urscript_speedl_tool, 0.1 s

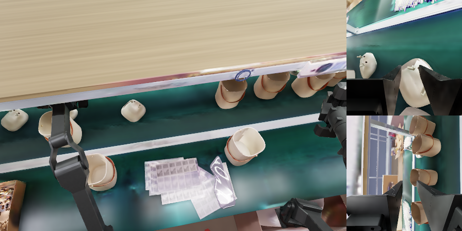R 490 529 346, 22 34 91, 9 93 -37, 25. L -496 752 467, -58 73 37, 81 49 31, 31. Camera 822, 0 88 47, 100 0 0

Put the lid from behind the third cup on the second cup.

speedl(in_tool([0.000, 0.000, 0.000, 0.00, 0.00, 0.00]), a=5) # right
rq_move(181) # right
speedl(in_tool([-0.015, 0.003, 0.003, -0.01, -0.05, -0.03]), a=5) # left
rq_move(162) # left
